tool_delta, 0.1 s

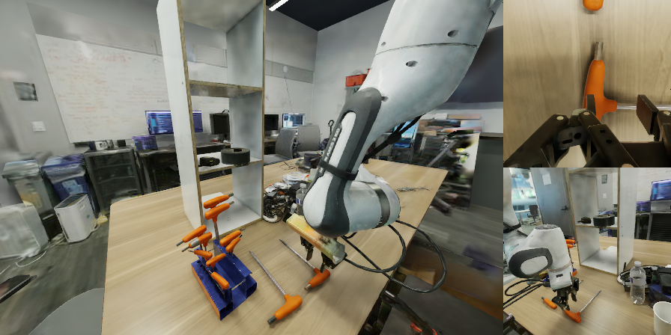R 194 433 418, -6 100 8, -60 -9 80, 46. Camera 501, 0 28 96, 100 1 0

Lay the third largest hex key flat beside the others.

R539520456500502498501
